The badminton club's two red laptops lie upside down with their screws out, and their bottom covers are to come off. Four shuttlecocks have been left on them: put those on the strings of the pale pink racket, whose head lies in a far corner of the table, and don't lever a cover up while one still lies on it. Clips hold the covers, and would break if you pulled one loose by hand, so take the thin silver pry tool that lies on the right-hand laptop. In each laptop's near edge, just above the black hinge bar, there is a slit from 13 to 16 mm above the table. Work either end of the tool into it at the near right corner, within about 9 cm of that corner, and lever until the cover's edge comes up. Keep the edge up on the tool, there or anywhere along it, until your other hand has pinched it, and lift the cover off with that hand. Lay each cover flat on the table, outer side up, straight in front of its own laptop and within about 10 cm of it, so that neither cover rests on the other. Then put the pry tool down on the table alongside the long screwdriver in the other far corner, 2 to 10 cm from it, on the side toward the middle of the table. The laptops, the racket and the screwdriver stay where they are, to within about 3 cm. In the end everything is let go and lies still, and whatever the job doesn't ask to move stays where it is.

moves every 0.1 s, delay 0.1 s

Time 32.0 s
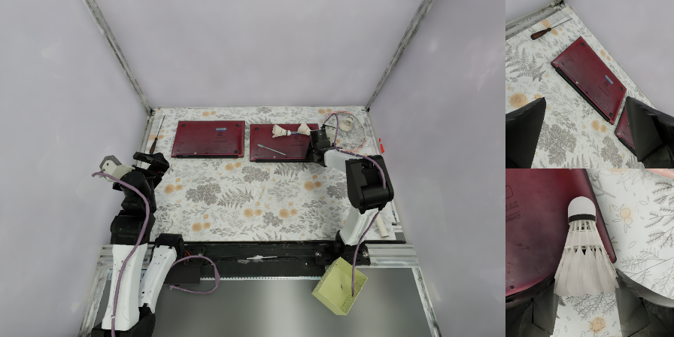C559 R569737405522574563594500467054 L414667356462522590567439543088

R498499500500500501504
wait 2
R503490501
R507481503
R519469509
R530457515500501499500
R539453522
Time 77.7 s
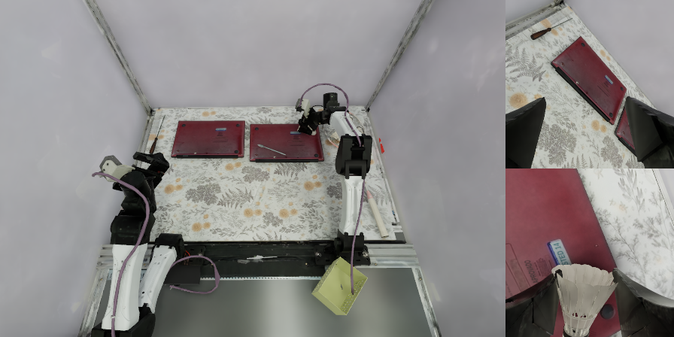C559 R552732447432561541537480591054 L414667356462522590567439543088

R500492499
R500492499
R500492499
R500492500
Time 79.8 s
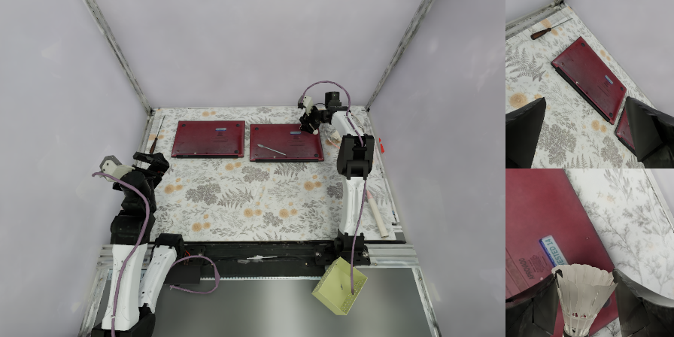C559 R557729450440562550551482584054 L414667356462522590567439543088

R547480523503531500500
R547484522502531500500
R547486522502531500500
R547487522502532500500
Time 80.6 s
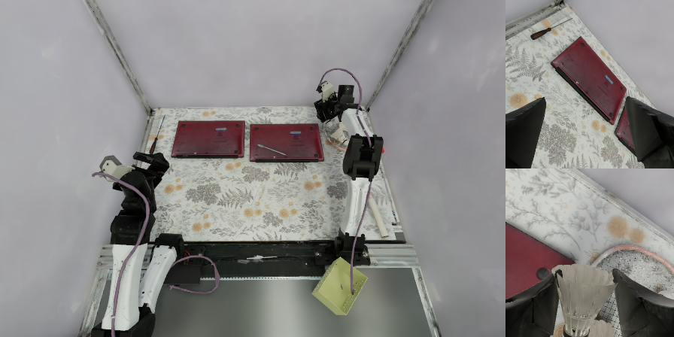C559 R579721460473562574586480547054 L414667356462522590567439543088

R535525518501525500500
R531536514498522500500
R528535513499520500500
R527529515500519500500
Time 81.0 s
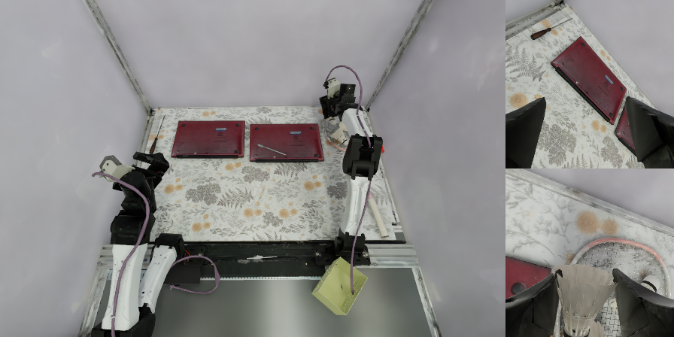C559 R588724464491561578595481526054 L414667356462522590567439543088

R524523512501515499500
R521521512502512499500
R518521509502510499500
R516522509502509499500
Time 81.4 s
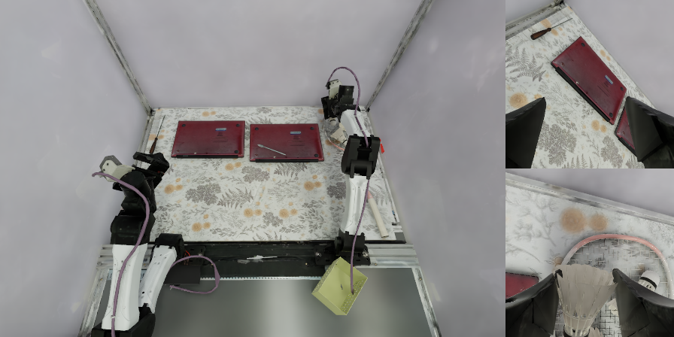C559 R591727466499562579597481517054 L414667356462522590567439543088

R515523509501508499500
R514523508501507499500
R512523508501506499500
R511523507501505499500
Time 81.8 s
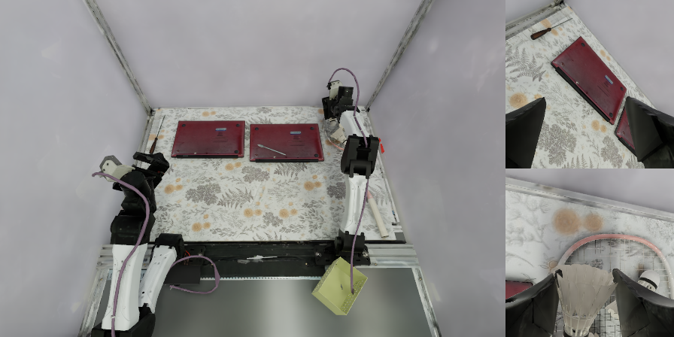C559 R592729466501562579597481513054 L414667356462522590567439543088

R511521507501504499500
R510519506501504499500
R510517506501503499500
R510515506502503499500
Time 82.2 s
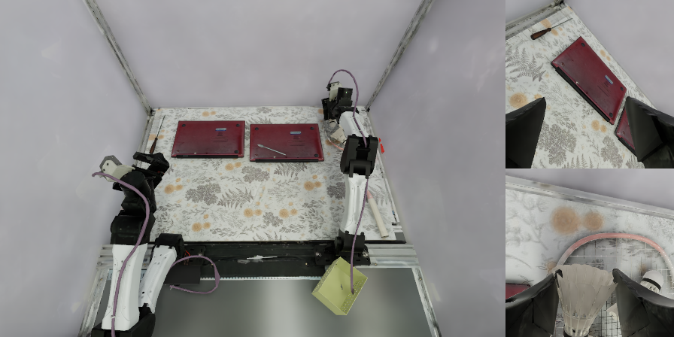C559 R592731467502562579597481513054 L414667356462522590567439543088

R510515506502503499500
R510515506501503499500
R509515504500503499500
R506512501
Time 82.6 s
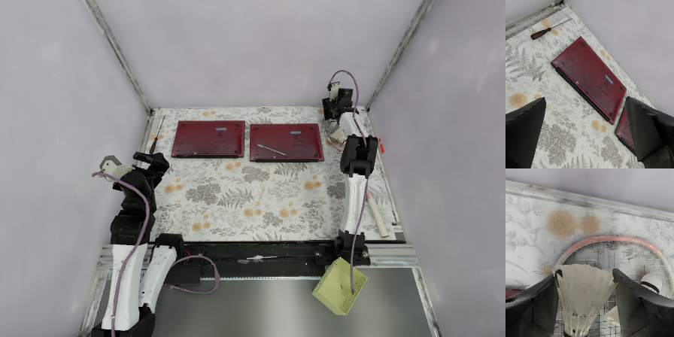C559 R594733468503561579597480511054 L414667356462522590567439543088

R503504501
R500495502
R499494501
R498495500
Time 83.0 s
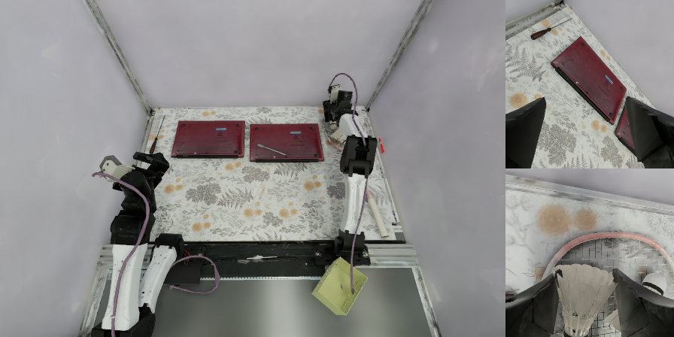C559 R595736468505561579598480509054 L414667356462522590567439543088

R498496500
R498496500
R498496500
R499496500
R499497500
R499497500
R499497500500500500515
R500497499500500500515
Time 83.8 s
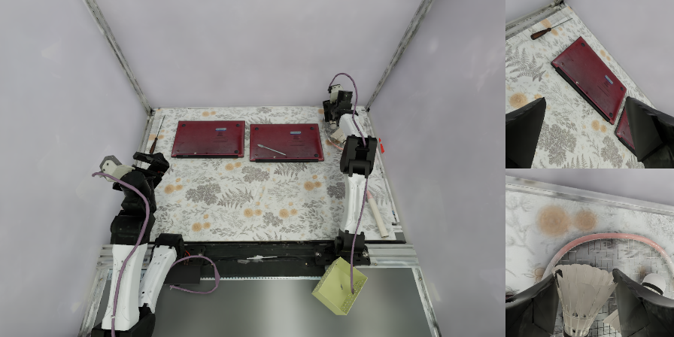C559 R595736468505561579598480509055 L414667356462522590567439543088

R500497499500500500512
R500497499
R500497500
R500497500
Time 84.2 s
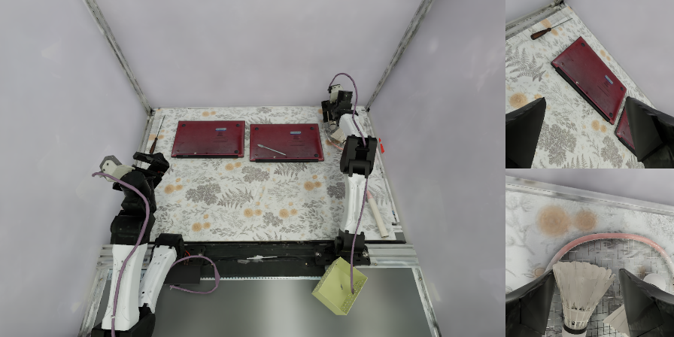C559 R595736468505561579598480509068 L414667356462522590567439543088

R500497500
R498488497
R497480494500499500500
R486469486501494502500
R477459480503490503500
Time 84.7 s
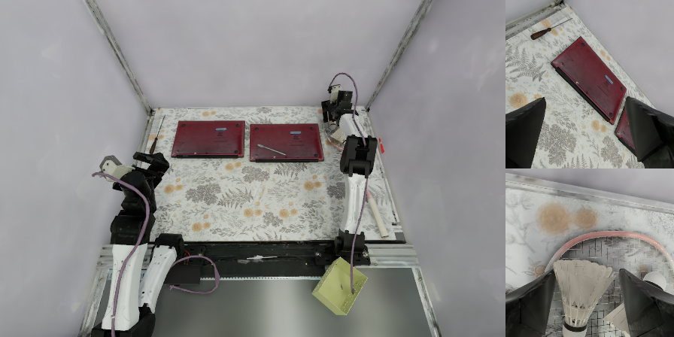C559 R595735467505562578598480510068 L414667356462522590567439543088

R465462474504485505500
R456469476505482506500
R450481479505480506500
R447495479504478506460
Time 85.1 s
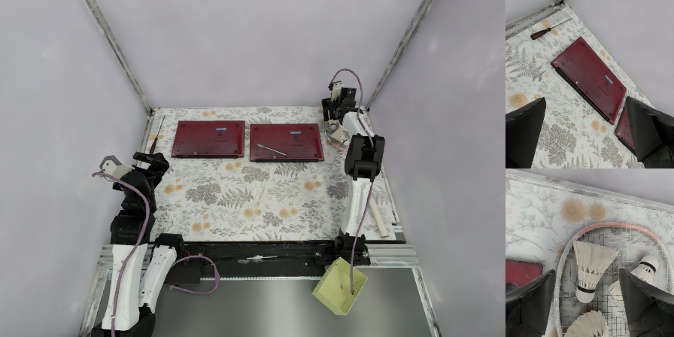C559 R588723459495560580597485518068 L414667356462522590567439543088

R446503478504477505460
R447503477504477505467
R448499477506478506494
R447494478507478506500
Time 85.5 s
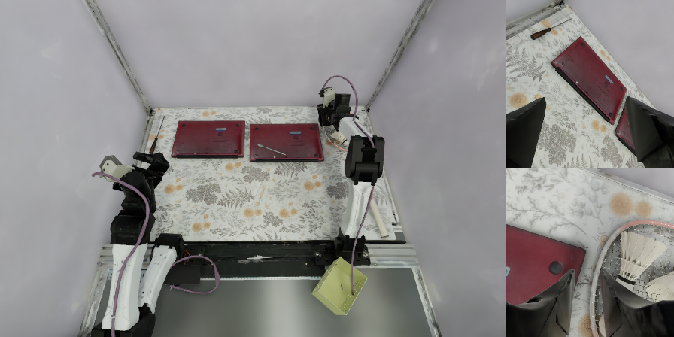C559 R574726451478560577593491534024 L414667356462522590567439543088

R447493477508477506500
R447493477508477506500
R447496476507477506500
R447497474507477507500
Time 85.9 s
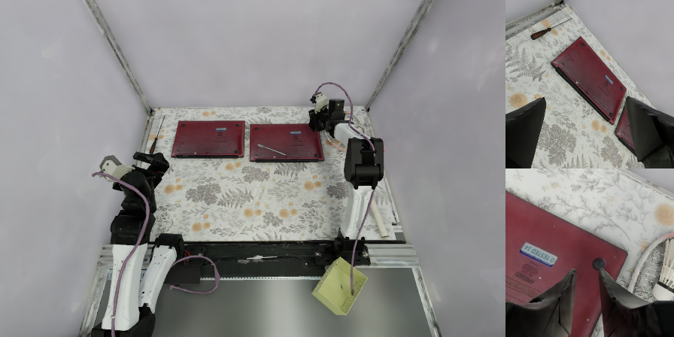C559 R563725445464556574588494547024 L414667356462522590567439543088

R447498473506477507500
R448498471506477507500
R448498471507477507500
R448498470507477507500
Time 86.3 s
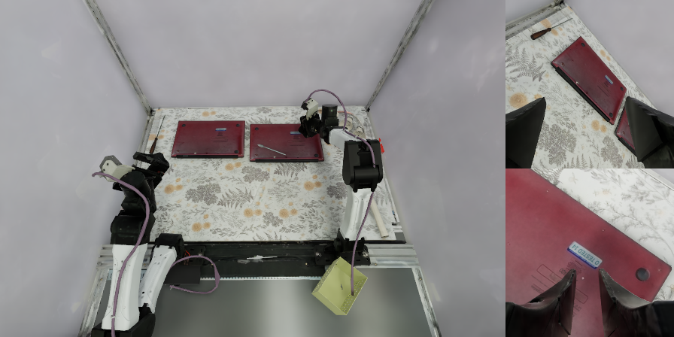C559 R548726437446551567578498563024 L414667356462522590567439543088

R448499470506477507500
R449499470506477507500
R450501469506477507500
R455503469506479507500
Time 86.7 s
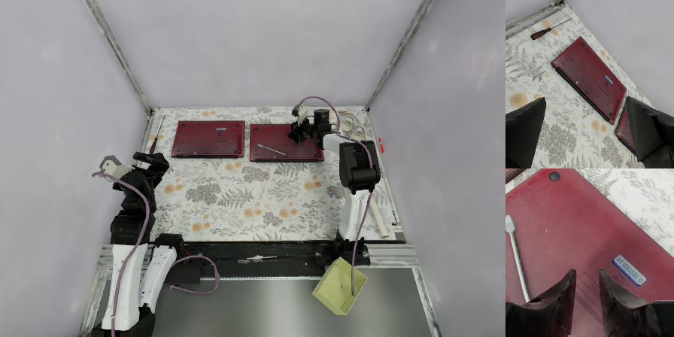C559 R535727430432545558566501575024 L414667356462522590567439543088

R460504471506481506500
R466503475505483505500
R475502481505486504500
R479503483504488504500
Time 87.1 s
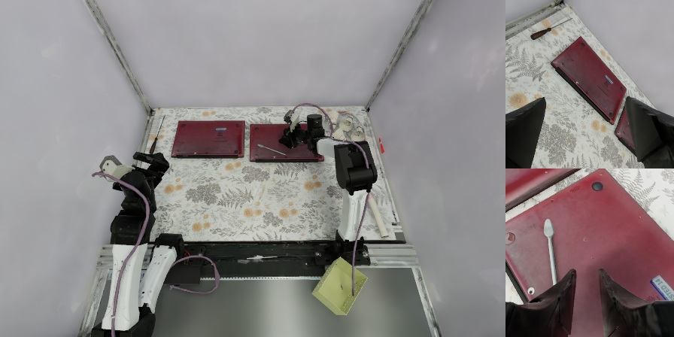C559 R526727425424541551557501582024 L414667356462522590567439543088

R482507483503489503500
R483510481501489503500
R483512481501489502500
R484514481500490502500
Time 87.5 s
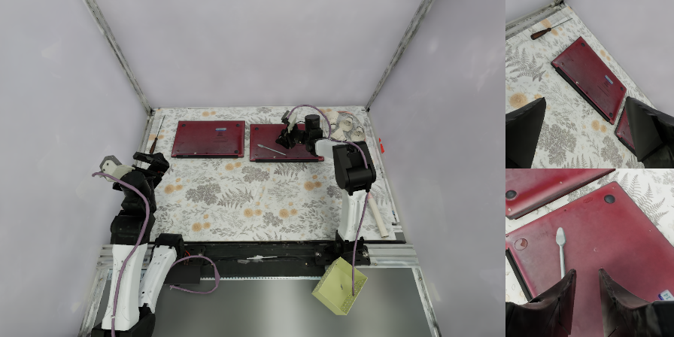C559 R522726423420537548551500586024 L414667356462522590567439543088

R485516482500490502500
R485517481499491502500
R486518482499491501500
R489519483498492501500
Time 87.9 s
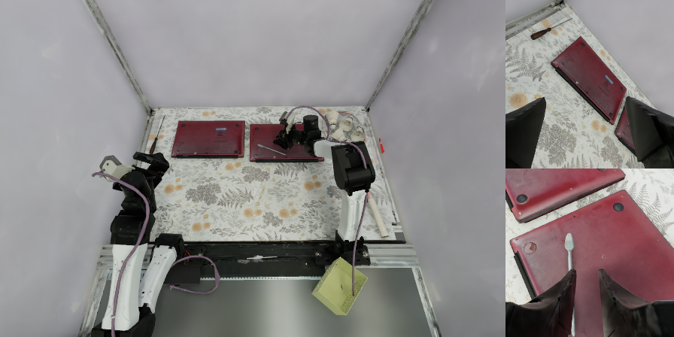C559 R519725422418535546548499588024 L414667356462522590567439543088

R492519484498493500500
R494520486498494500500
R495520486498494500500
R495520486498494500500
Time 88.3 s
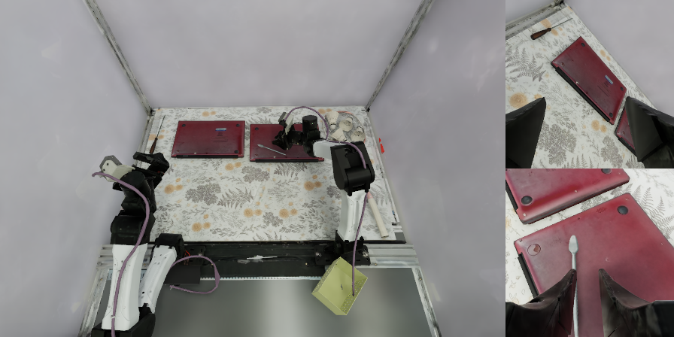C559 R518725421417534545547498588024 L414667356462522590567439543088

R495519488497495500500
R496515492498496500500
R498510495
R500504498
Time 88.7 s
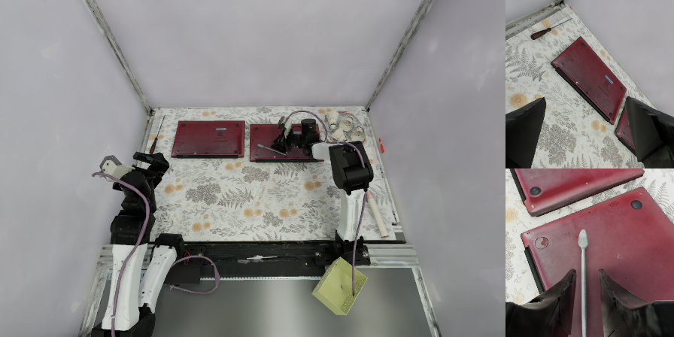C559 R517730418415535540542500591024 L414667356462522590567439543088

hold
R501498502
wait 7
R498504502
R495508503
R492512504
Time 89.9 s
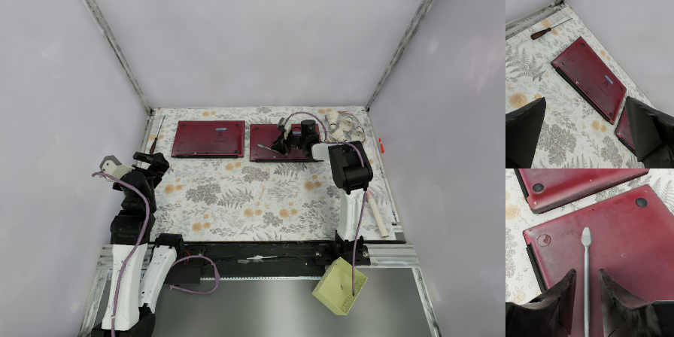C559 R517730418415535539542500591024 L414667356462522590567439543088

R491514504
R490511505500502500500
R492505506
R494503508501503500500
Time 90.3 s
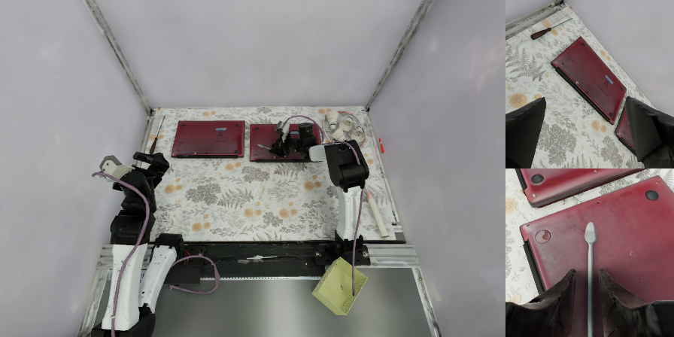C559 R515736417414535538541501591024 L414667356462522590567439543088

R495503508501503500500
R496505508501503500500
R496504508
R497505507
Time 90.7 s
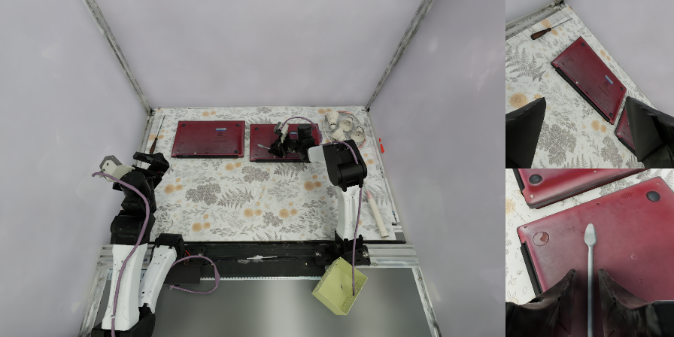C559 R514736418414534538541500591024 L414667356462522590567439543088

R497505506
R498505504
R498506504499503499500
R498506504498503499500
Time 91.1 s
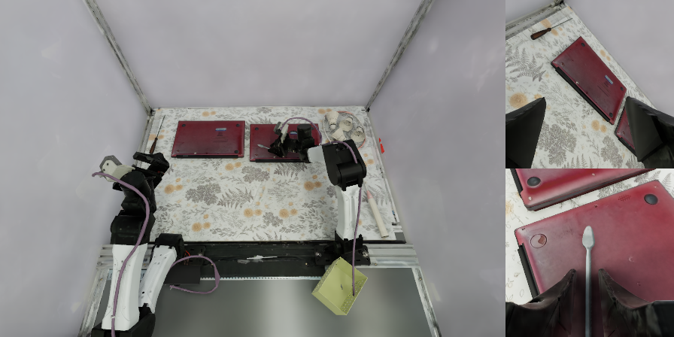C559 R514736418414533539541499591024 L414667356462522590567439543088

R498506503498503499500
R498506503498502499500
R498506502498502499476
R499505501498502499476
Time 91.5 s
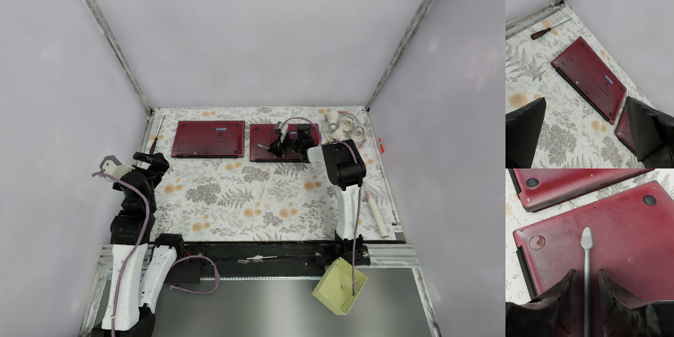C559 R513736419414533539541500591015 L414667356462522590567439543088

R500505500498502499485
R503505500499501498495
R503505500499501498495
R503505500499501498495
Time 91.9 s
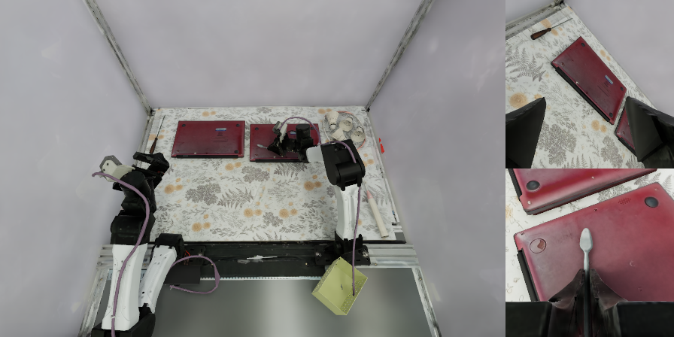C559 R512737419414533539541500591006 L414667356462522590567439543088

R502505500
R502504500
R502504500
R502504500
R502504500
R503504500
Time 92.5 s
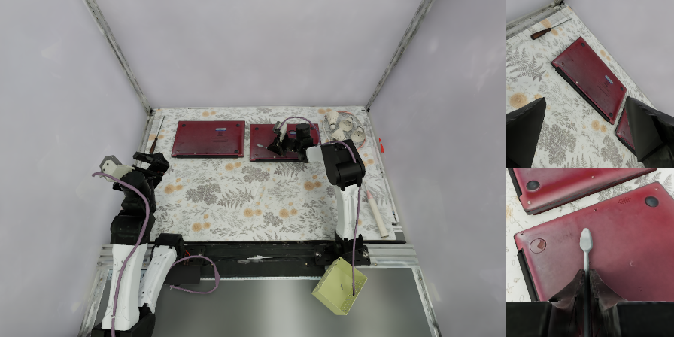C559 R512737419414533539541501591006 L414667356462522590567439543088

R502504500
R502504500
R502504500
R502504500
R502504500
R502504500
R502504500
R502500500 L500506507500501497500
R502496500 L500511514500502495500
R501489499499505499495 L500517521500504493500
R499482498499509499495 L502520526501505491500
R495475495499516498495 L505518528502507490500
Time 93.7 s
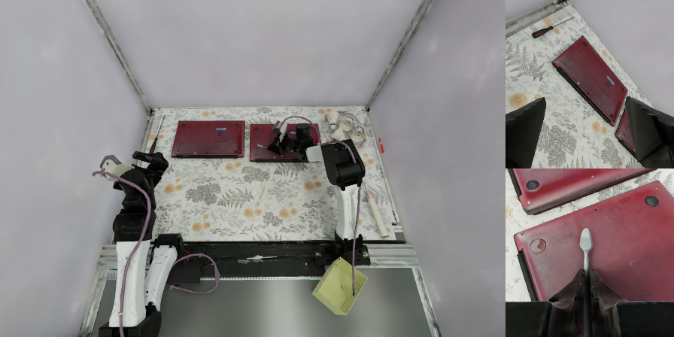C559 R512737419416535541544501590006 L412672360462525589564437545088

R492468491498521499495 L507513527504508489500
R483464485498523501495 L507509527505508489500
R477462482499525503495 L506509527505507489500
R470463480501526505495 L506510527505507490500
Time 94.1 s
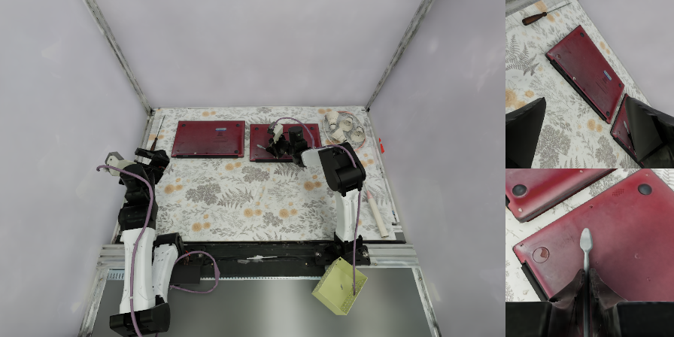C559 R509736415430544556562500578006 L412678367469529591559431542088

R466463479502527506495 L506510526505507490500
R465463479503528507495 L504509525506506490500
R466462481504529508495 L504508525506506490500
R469460483505531508495 L503507525506505490500
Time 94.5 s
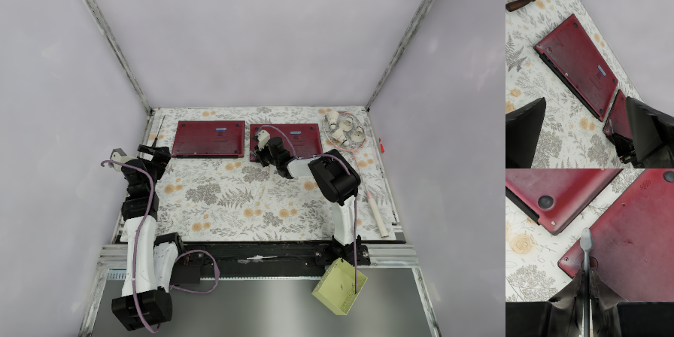C559 R496736405446549568578498563006 L413684374476531592555426539088

R471458485505532509495 L503507525506505490500
R469455489506531509495 L503507525506505490500
R466453493506530511495 L502508524506505490500
R458460497506522513495 L502506524507505490500
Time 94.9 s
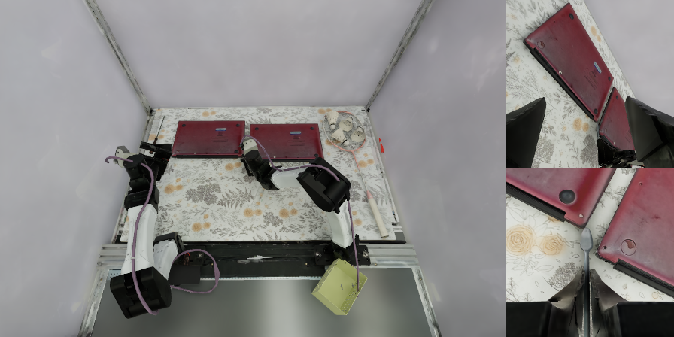C559 R487732397468549581591493540006 L413690381483534592549421538088

R460477498504518511495 L502506524507505490500
R479492502501513508495 L502502517507504493500
R487500504500509507495 L502501517507504493500
R489497506501506508495 L502501518507504492500
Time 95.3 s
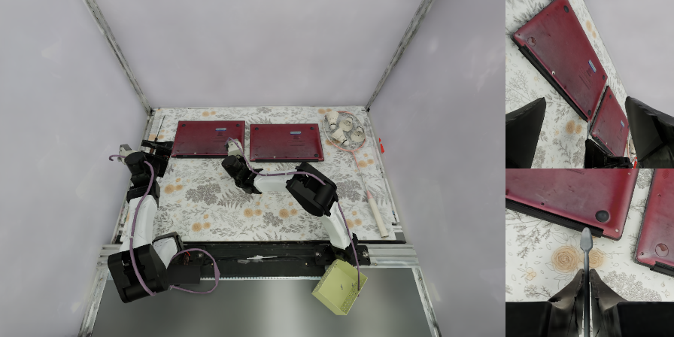C559 R477732394478548585596493529006 L413694387488533594543417535088

R486491509503503510495 L501504521506504492500
R486489509503502511495 L501508519504504492500
R488487507503501511495 L501504515505504493500
R487482507504500511495 L501498510505503495500
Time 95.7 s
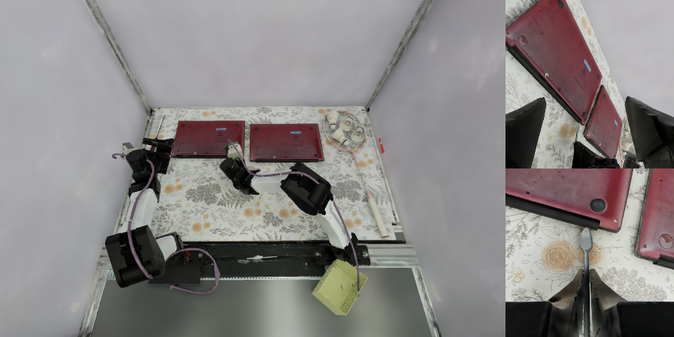C559 R477736395482549585596492525006 L413698392493533594538414533088

R486480507504500512495 L501497508505502496500
R486479507504500512495 L501498507504502496500
R486480507504500512495 L500500508504502496500
R486480507504499512495 L500502508503502496500
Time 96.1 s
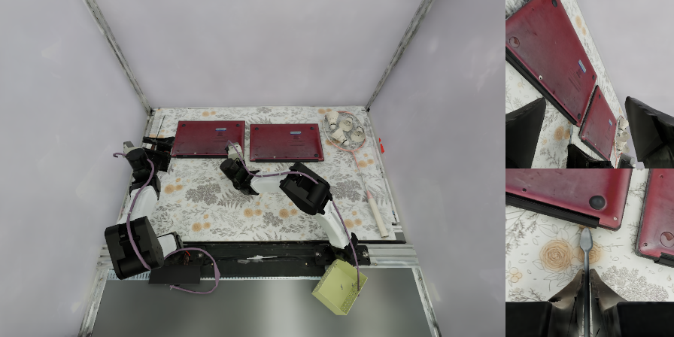C559 R477738395482549585596492525006 L414699395496531595535412531088

R485480507504499512495 L500502508503502496500
R485480507504499512495 L500500506503502496500
R486480507504499512495 L500498504503502497500
R486480507504499512495 L499496502503501498500
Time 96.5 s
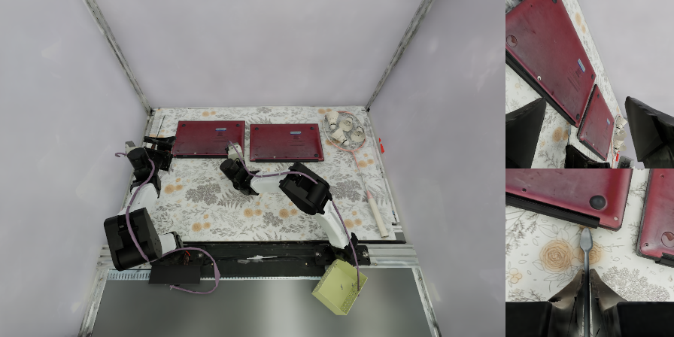C559 R477738395482549585597492525006 L414701397498532595533411530088

R486479507504499512495 L499495501503501499500
R486479506504499511495 L499495501503501499500
R488481506503499510495 L499496501
R490483504502499509495 L499497500
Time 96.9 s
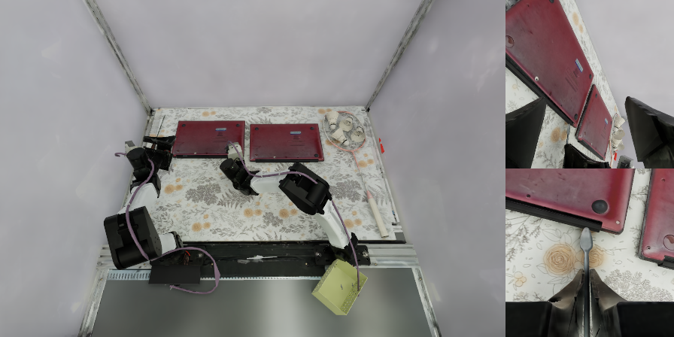C559 R476737396481547586597495524006 L414700397499530595533410529088

R492486503502499507495
R493488501501499505495
R496490501501499503495
R498491501 L500502499
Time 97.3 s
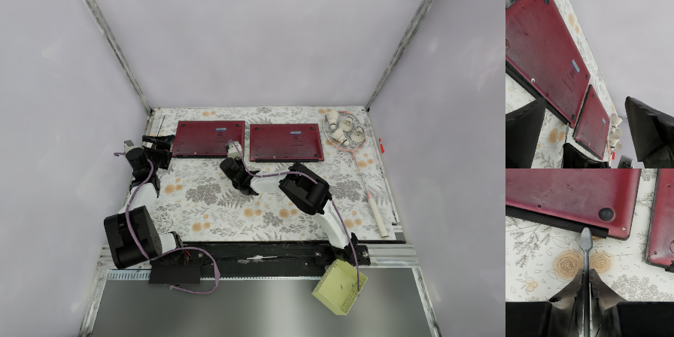C559 R474735396478545587597500525006 L414699398500528596532409527088

R499492501 L500502499
R499492500
R499492500
R500493501
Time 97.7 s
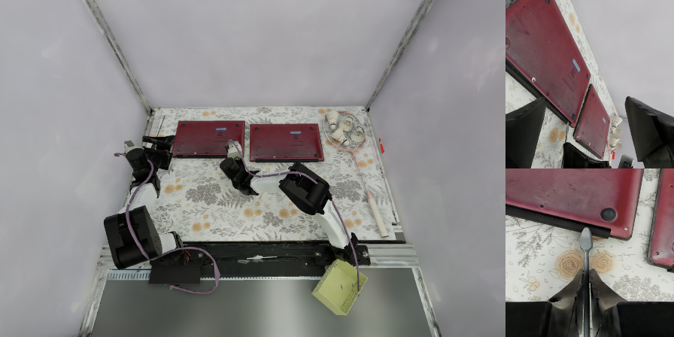C559 R474734396477544587597501525006 L414699397500529596532409527088

R501495501
hold
hold
R501502499
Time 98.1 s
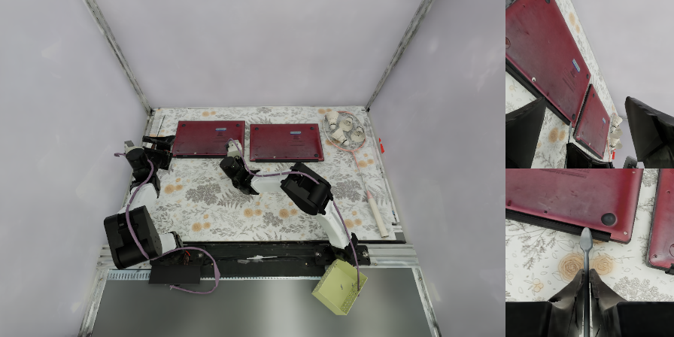C559 R473732397477543587597502525006 L414699397500529596532409527088

R501502500
R501502500
R501502500
R501502500
R501502499
R501502500
R501502499
R501504501
R501506502
R502506502
R501506501
R501507501
R501509501
R501511501
R501513501
R501515501
R501517501
R501519501
R501522500
R502523500
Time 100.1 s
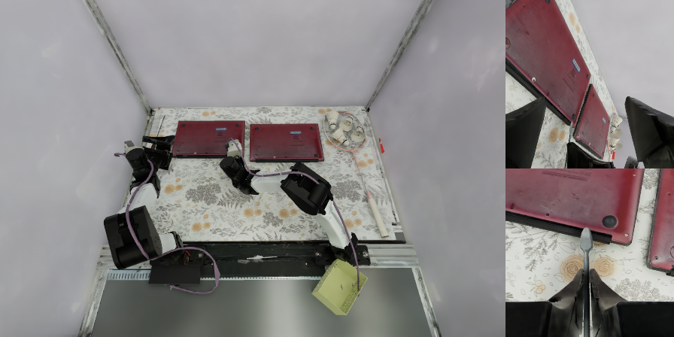C559 R473732397476542587597503525006 L414699397500529596532409527088

R503524500498500497495
R503524499498500497495
R503525499498500497495
R504525499498500497495
R503524499498500497495
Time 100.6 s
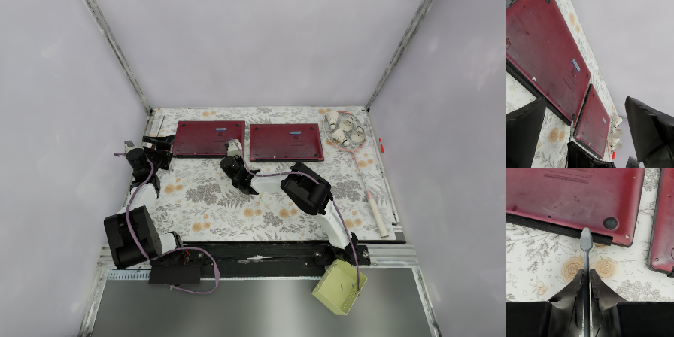C559 R472732397476542588597503525006 L414699397500529596532409527088

R504523499498500497495
R504516499498500497495
R503507499
R502501500
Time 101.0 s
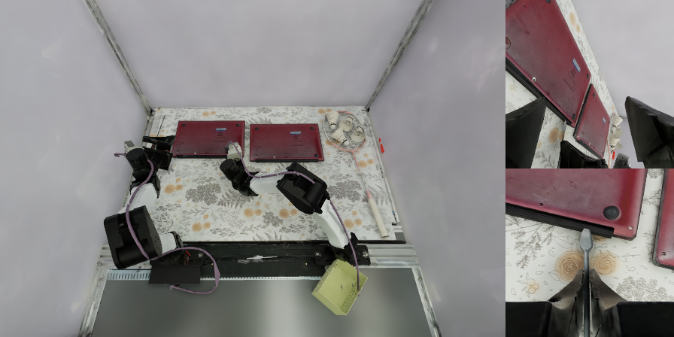C559 R473737397477544587597501525006 L414699397500529596532409527088

R502501500
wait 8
R500501501 L500503501500500498460
R500501504 L499507502500501496460
R499501507 L499513503500502493462
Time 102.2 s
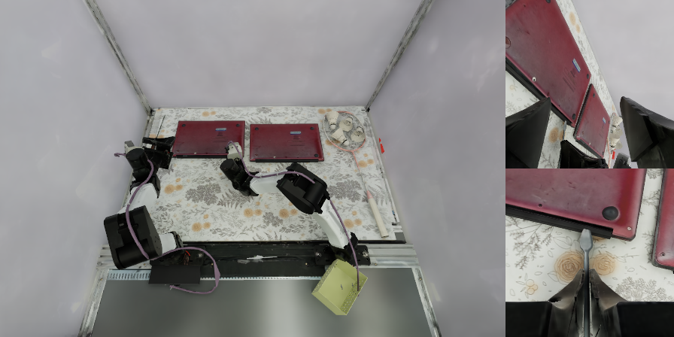C559 R473737397477544587597501525006 L414700397500529596532409527063

R498501510 L498518505500504491489
R497500513 L498521507501505489493
R495499516 L500518507502506489500
R494498516 L501514507504506489500
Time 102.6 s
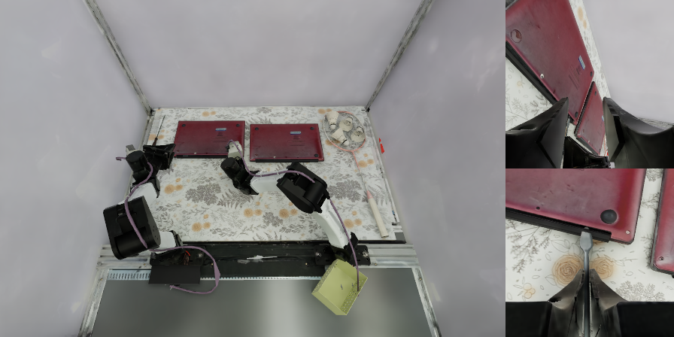C559 R474738400477544587597501525006 L412708398504533594523408531039

R492496515 L502511507504506489500
R491495518 L502511508505507489500
R491495522 L502512507504507489500
R491495522501500504495 L502513507504507489500
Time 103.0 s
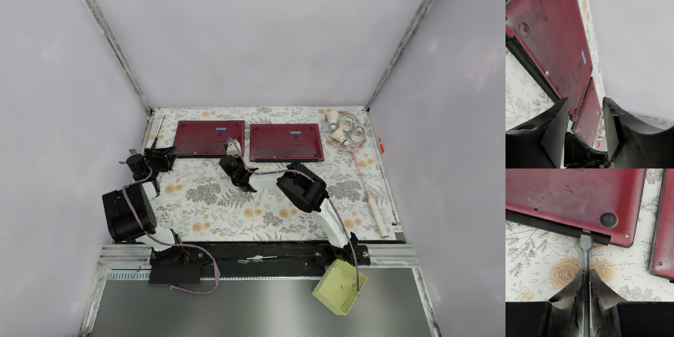C559 R473738400479547586597497526006 L412714400511532594514406530039

R492495521501501505495 L502513506504507489500
R493493520501501505495 L501512506505507489500
R493492520500501505495 L501512506505506489500
R493492519499501506495 L501509506505506491500
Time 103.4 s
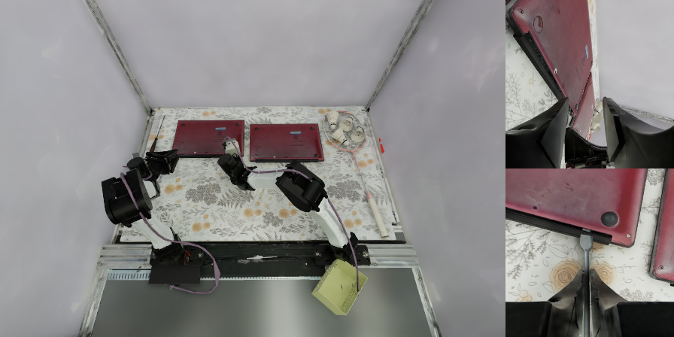C559 R473738401479549585596495526006 L412722401519531593505405531039

R493490519499501506495 L501506507506505493500
R494490519499502506495 L501504508506504496500
R494489519499502507495 L499504509506503498500
R494487519500502507495 L499504510505502499500
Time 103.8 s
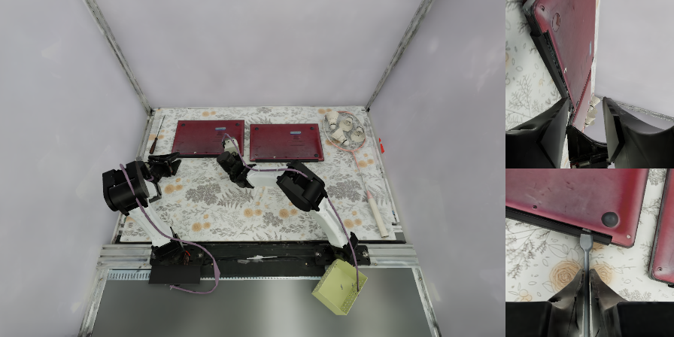C559 R473738401480552583596494528006 L413727401523529593499405530039

R493485518501502508495 L498503510505502500500
R493481518503503509495 L498502510505502501500
R493478517505503509495 L499502510505502501500
R493474517507503510495 L499499509505502501500
